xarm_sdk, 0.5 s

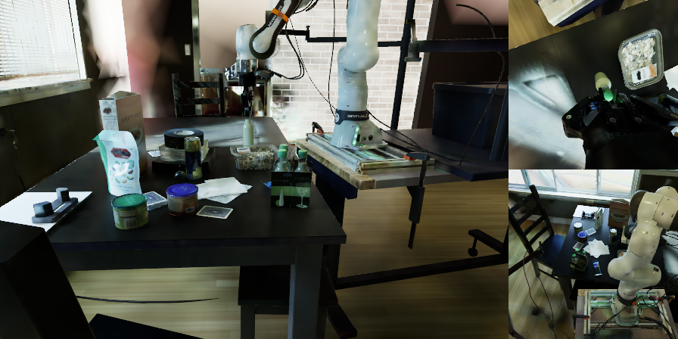R 363 -219 191, -2 0 -100, 43 90 -1, 26. Camera 649 1162 402, -21 -93 -32, -98 22 0
arm.set_servo_cartesian([363.3, -219.3, 190.7, -179.3, -0.9, 154.6])
arm.set_gripper_position(251)

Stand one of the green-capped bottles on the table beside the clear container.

arm.set_servo_cartesian([371.3, -224.3, 162.4, -180.4, -0.1, 155.6])
arm.set_gripper_position(4)
